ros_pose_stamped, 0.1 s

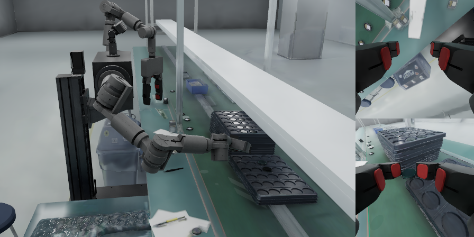R 639 -169 108, 44 76 -48, 83 -55 -9, 11. L 223 402 216, -1 0 -100, -70 -71 1, 106. Camera 94 -1768 879, 13 93 -34, 99 -13 0
right_pose: {position: {x: 0.6390, y: -0.1691, z: 0.1079}, orientation: {x: -0.767, y: -0.389, z: -0.429, w: 0.275}}
right_gripper: {position: 0.0111}
left_pose: {position: {x: 0.2229, y: 0.4022, z: 0.2160}, orientation: {x: 0.926, y: -0.378, z: -0.003, w: 0.003}}
left_gripper: {position: 0.1060}

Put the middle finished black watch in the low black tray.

right_pose: {position: {x: 0.7082, y: -0.1837, z: 0.1034}, orientation: {x: -0.799, y: -0.336, z: -0.440, w: 0.234}}
right_gripper: {position: 0.0019}
left_gripper: {position: 0.1058}
